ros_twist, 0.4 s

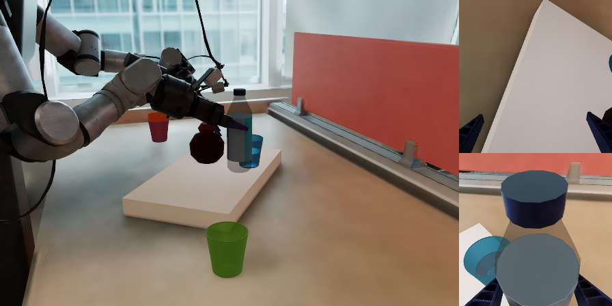R 545 -88 193, 91 16 -38, 17 -98 -1, 64. L 581 220 94, 51 -50 -70, -29 -87 41, 103. Camera 195 -1119 467, 29 91 -31, 95 -30 -1

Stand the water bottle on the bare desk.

right_twist: {linear: {x: 0.042, y: -0.199, z: -0.018}, angular: {x: 0.01, y: 0.02, z: -0.48}}
right_gripper: {position: 0.048}
left_twist: {linear: {x: 0.000, y: 0.000, z: 0.000}, angular: {x: 0.00, y: 0.00, z: 0.00}}
left_gripper: {position: 0.103}
